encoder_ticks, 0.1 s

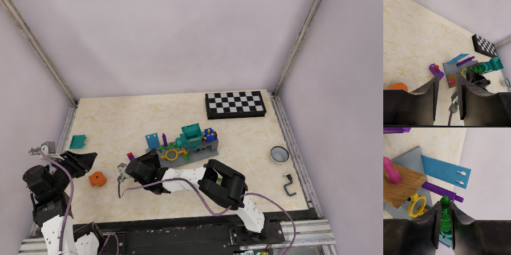R joints 66 121 80 2 45 -62, 335 95 120, 86 21 -46, 44 13 89, 16. L joints 28 36 33 -11 41 -26, 267 307 252, 95 -24 -21, -7 -81 58, 32. Camera -131 -43 983, 56 -3 -83, -6 -100 0
2799,3424,2954,2073,2565,1343,16,2362,2458,2420,1918,2509,1748,32

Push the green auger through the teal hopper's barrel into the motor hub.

2795,3404,2944,2077,2563,1340,0,2362,2458,2420,1918,2509,1748,31
